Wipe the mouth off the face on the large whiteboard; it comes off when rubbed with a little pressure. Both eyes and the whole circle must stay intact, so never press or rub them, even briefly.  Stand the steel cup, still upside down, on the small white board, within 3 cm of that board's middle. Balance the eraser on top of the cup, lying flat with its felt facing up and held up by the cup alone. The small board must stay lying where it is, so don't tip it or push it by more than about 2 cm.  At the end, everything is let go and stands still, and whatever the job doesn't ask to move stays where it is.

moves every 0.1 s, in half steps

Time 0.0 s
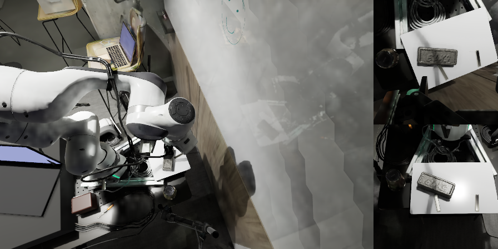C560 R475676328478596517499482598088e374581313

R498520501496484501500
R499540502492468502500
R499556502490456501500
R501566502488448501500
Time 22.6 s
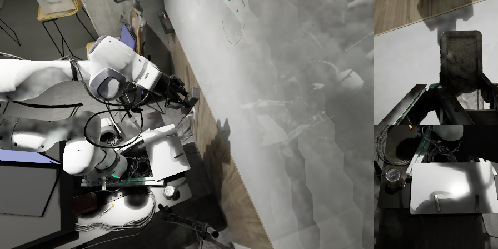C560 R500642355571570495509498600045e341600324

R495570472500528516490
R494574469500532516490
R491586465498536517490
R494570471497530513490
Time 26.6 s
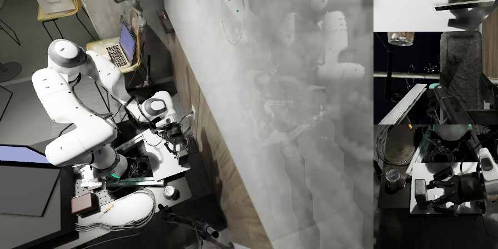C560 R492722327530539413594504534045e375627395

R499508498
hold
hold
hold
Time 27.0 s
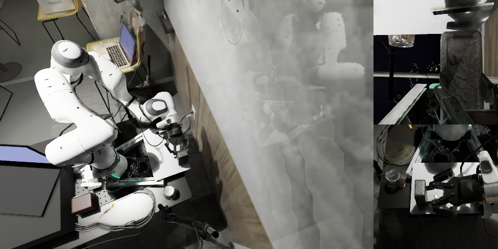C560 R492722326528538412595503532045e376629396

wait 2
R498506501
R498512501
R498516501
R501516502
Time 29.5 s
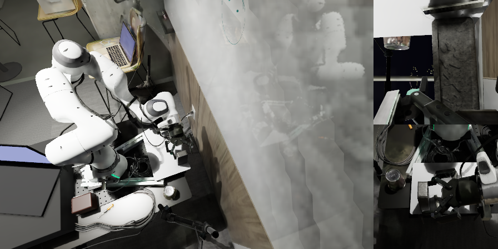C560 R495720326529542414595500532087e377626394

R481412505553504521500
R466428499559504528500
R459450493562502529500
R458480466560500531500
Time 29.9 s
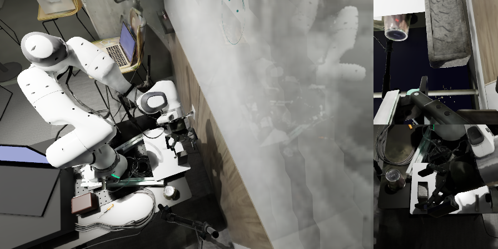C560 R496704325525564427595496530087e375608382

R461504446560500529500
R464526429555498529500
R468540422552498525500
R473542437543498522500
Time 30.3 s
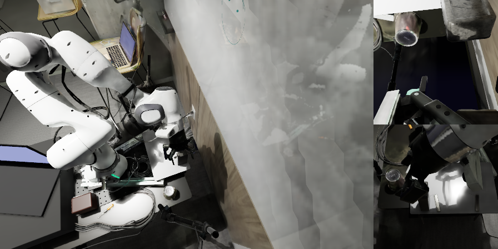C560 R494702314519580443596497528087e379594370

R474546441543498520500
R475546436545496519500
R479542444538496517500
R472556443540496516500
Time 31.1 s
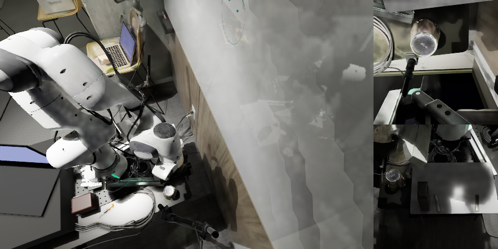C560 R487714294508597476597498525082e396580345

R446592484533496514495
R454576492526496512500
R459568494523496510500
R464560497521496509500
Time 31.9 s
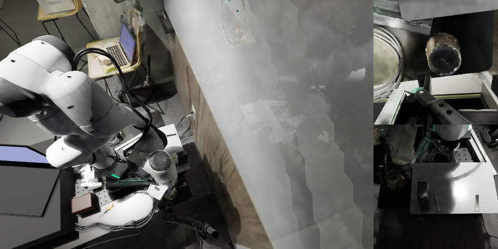C560 R479728290503600493597499524079e408577329

R471536502512494507500
R474534503512496507500
R476532502510496506500
R476532502510496506500
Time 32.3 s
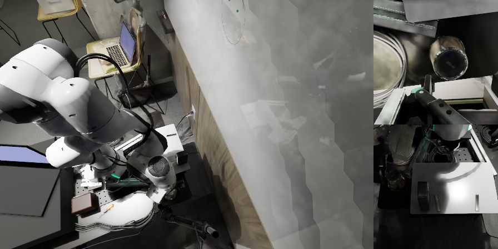C560 R477731289502600496597499523079e410577325

R480526503510494506500
R482522503507494504500
R485516504505494505500
R487514506505494505500
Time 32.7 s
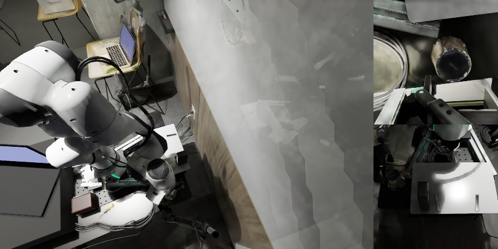C560 R476732289502600498597499524079e412577323

R487514506505494505500
R487514506505494505500
R486512504505496505500
R490508503
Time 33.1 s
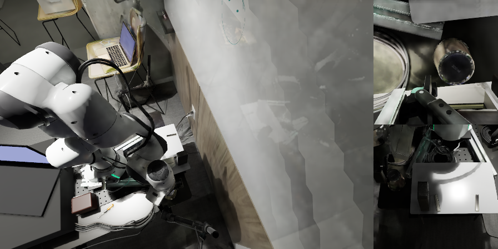C560 R475734289501600499597500526079e412578322

R495504503
hold
hold
hold
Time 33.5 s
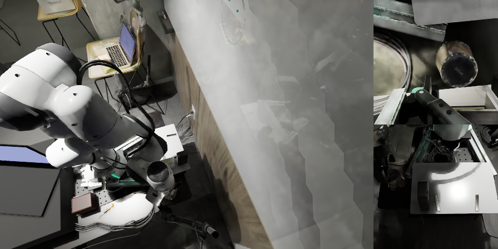C560 R474735290500600500597500526079e413578321

hold
hold
hold
hold
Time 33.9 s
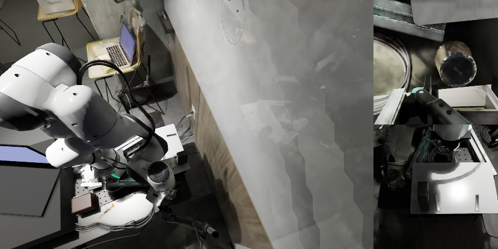C560 R475734290500600500597500526079e413578320

hold
R499522502
R497548505
R499554504
R500556508
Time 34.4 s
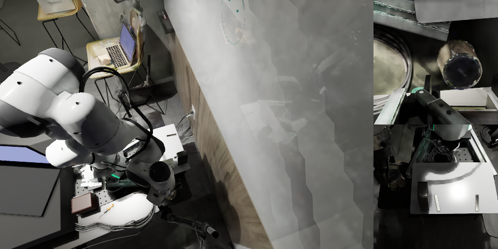C560 R474737289498600499596502528079e415578317

R505546511503504497500
R508534508503504495500
R512524505501506496500
R512518505501504496500
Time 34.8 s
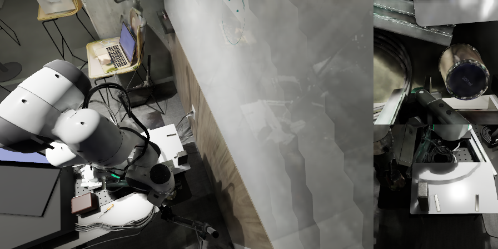C560 R473742289498600499596502527079e419580309

R512514507501504496500
R513510511501504496500
R511508511501502496460
R512506513501502496460
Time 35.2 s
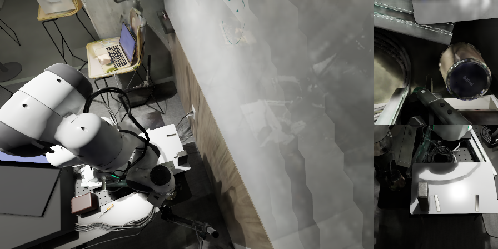C560 R473743289498600500596502527071e420581307

R509506512501502496460
R507504511501502496460
R504504507501502498460
R502504506501502498460
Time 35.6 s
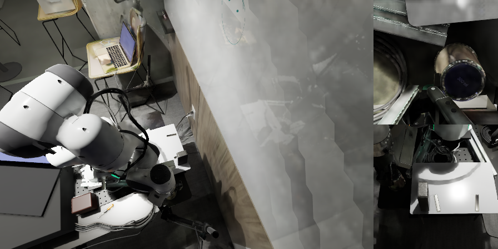C560 R475743289500600500597501526058e421581307

R500504506502500499460
R498504507
R498506507
R498504507
R498504507
R500478506
R500452508
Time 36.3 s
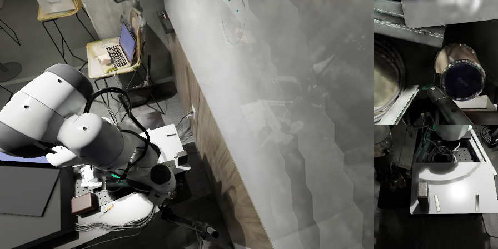C560 R475743290500600500597500525058e421581307

R506408507499500502490
R503368495493496506490
R508338490488496508490
R511322493488494508490e353496691
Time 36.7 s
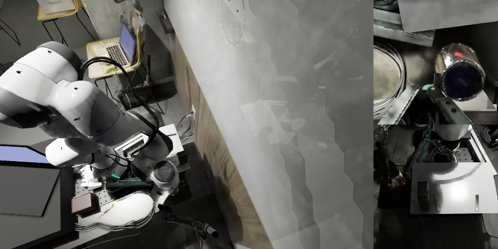C560 R478730292497600503597502523058e411578325

R498336530488496508490e346514674
R484356562491500506490
R470400587493504504490
R461434593494506502490
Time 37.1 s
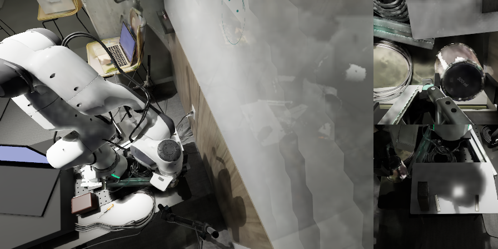C560 R479713299493600499597507524058e395579342

R453462594494506502490
R448478591497506503490
R447484589497506503490
R451484588496506501490
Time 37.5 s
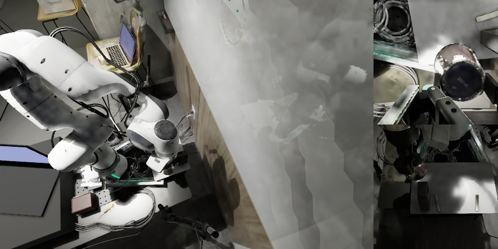C560 R474709315491600499597509522058e381583350

R456490589496506501490
R458498590496506499490
R461504587496508499490
R470524581497508497490
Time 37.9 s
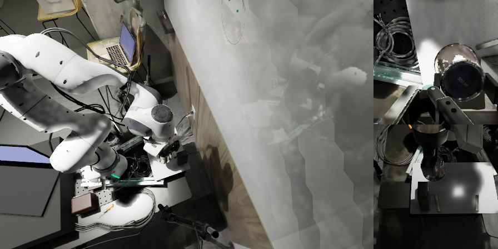C560 R469710330491600497597510520058e373586352

R479540574498508494490
R488550563500506494490
R493542543500504494490
R497540536503504495490
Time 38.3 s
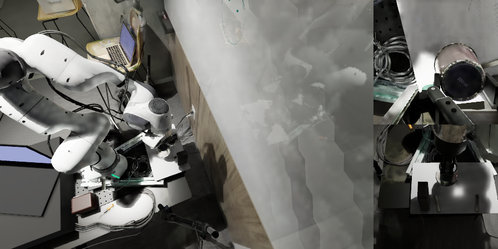C560 R468716339493600497598507518058e371587352

R500538531503504495490
R502538531503504497490e529494509
R500534529e528496511
R502528522501504498490
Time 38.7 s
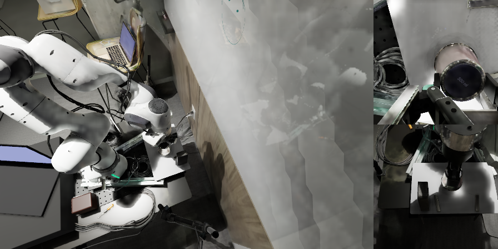C560 R467721344495600498598506518058e375585351

R504522514501504498490
R505518511501506498490
R505516509501506498490
R506516509
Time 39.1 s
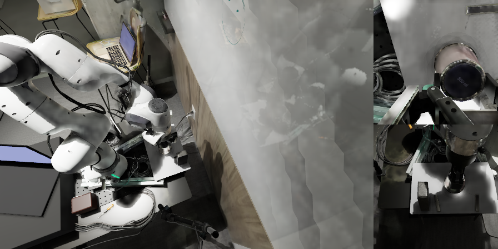C560 R468724346496600498598505517058e378584351

R506516509
R505512505
R505506503e505506517
R506502500e498508517
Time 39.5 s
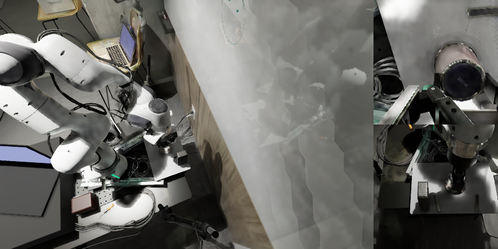C560 R467726347496600498599505516058e381583350

R508498500
R508496500
R508496500
R508496498
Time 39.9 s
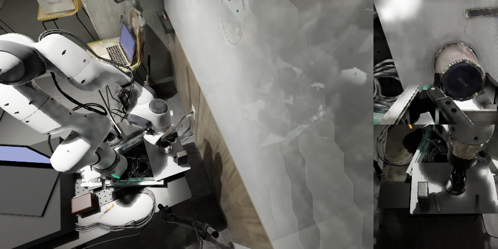C560 R468726347496600498599504515058e381584351

R505496497
R501496496
R498496499
R496498499
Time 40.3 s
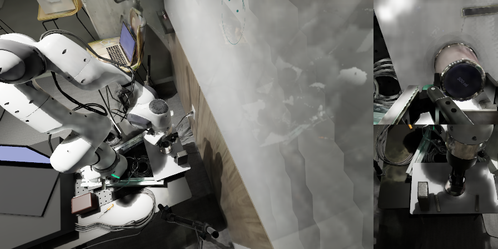C560 R469726347497600498599504515058e381584353

R496498499
hold
hold
hold
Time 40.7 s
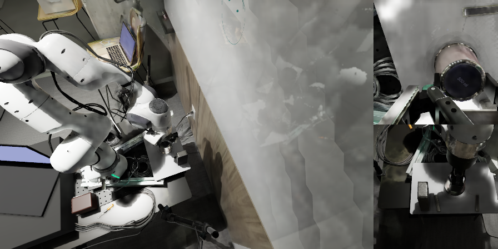C560 R468726347496600498599504515058e380584353

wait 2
R498508501
R498514501
R500518500
R500522500
R504522499
R504520499
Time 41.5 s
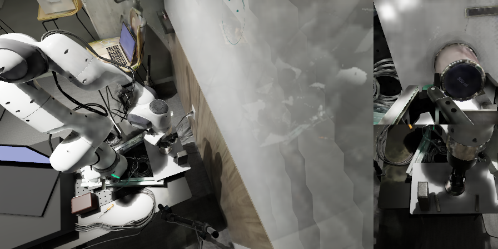C560 R468727347496600498599505516058e382584353

R504516499501500498522e526494497
R504512499501500498522e518496497
R504508499501500498522
R504506499501500498515
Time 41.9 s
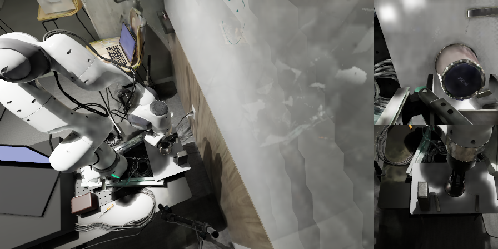C560 R468728347496600499599505516077e384584353

R506506498499500498506
R503506497
R499506498
R498504501
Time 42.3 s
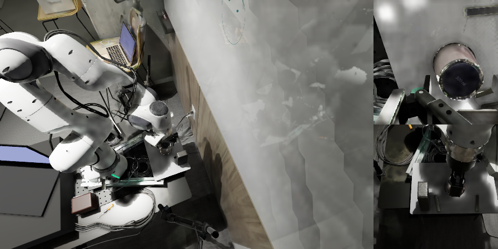C560 R468729347496600499599504516080e385583353

hold
hold
hold
hold
R503454497509498502500
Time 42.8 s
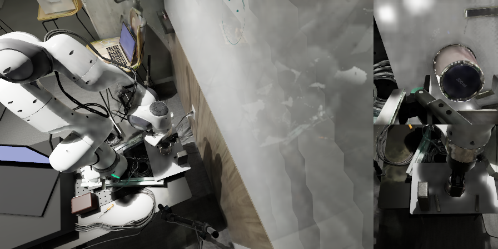C560 R468729347496600499599504516080e384583352

R505408497518494504500
R518372489529490507507
R529352486535486505507
R544378472537486507508
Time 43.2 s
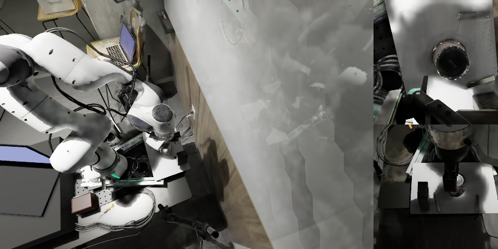C560 R471714344493599513598505520086e378585352

R554412461539484508500
R546448463534488510500
R553476459535488513500
R556492460537488515500
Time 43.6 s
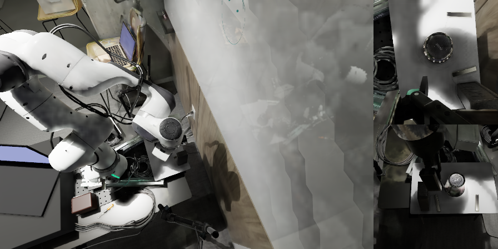C560 R478706338491596525597502525087e383582349

R558498462535488515500
R545498473528490513500
R542498478526492514500
R535496482524492512500
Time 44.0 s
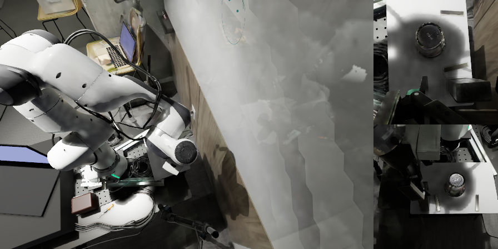C560 R485707332486592538596503529087e400578337

R531492483520492511500
R526492483517492508500
R522492484515492508500
R517492487512494507500
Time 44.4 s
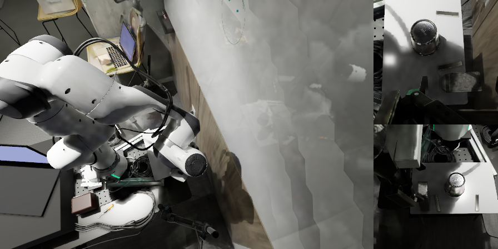C560 R490707329483588545595502532087e409577328

R513490488512494507500
R511490487510494508500
R511490487510494508500
R507490488508494506500
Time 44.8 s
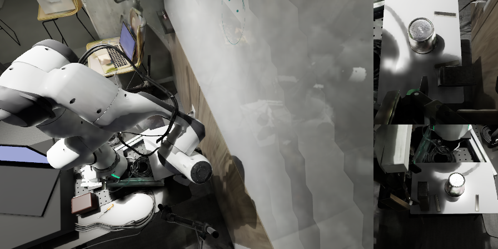C560 R493708327481585548594502533087e413578323

R504490491506496507500
R498490494503496505500
R495490497503496505500
R493490498502496506500
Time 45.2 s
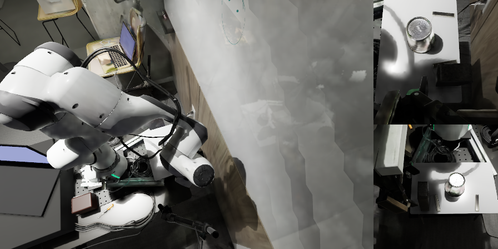C560 R493708327480584550594502534087e414578321

R493488496502496506500
R495490497
R498494499
hold
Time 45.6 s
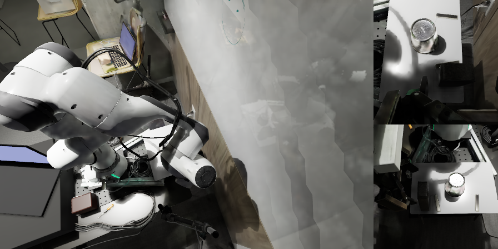C560 R493706326478584550594503535087e415578321

hold
hold
hold
hold
hold
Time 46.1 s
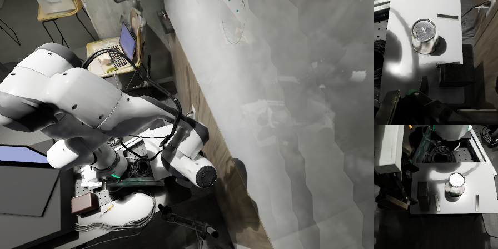C560 R493706327478583550593503536087e415578321

hold
hold
hold
R499518502
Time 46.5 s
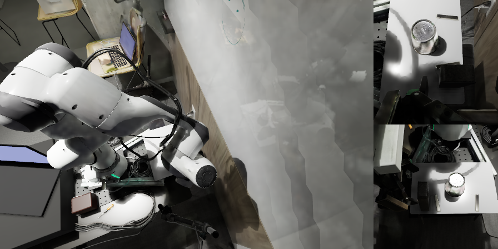C560 R493706327478583550593504535087e415578320

R496536507500504500500
R492554510499506498494
R487568514498506499494
R488562516499506498500
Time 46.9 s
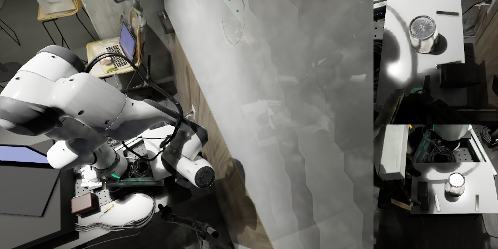C560 R492712327478584550594505534081e417579318

R490550517
R496536516
R498528515
R499520513
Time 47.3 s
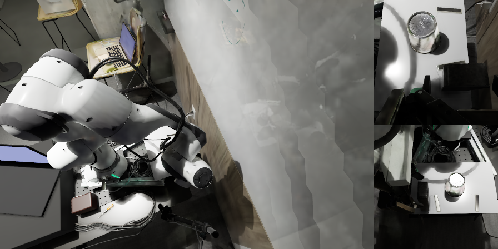C560 R491717328477583550594505534081e420580316

R499518513
R499514511
R499510511
R498508509499504496460
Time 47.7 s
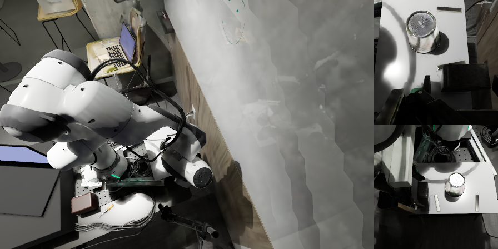C560 R491718329478583551594505533080e421580316

R498508509499504496460
R496506507499502496460
R497502503499500498460
R498498499499500498460
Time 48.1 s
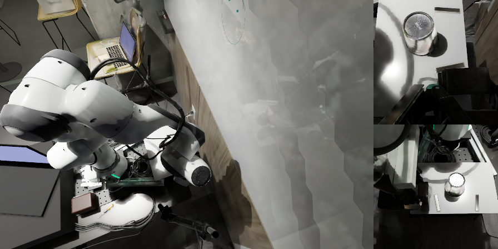C560 R491719330479584551595505532049e421580316

R499496496499500498460
R499496496499500498460
R497496497499500498460
R499498496499498498460
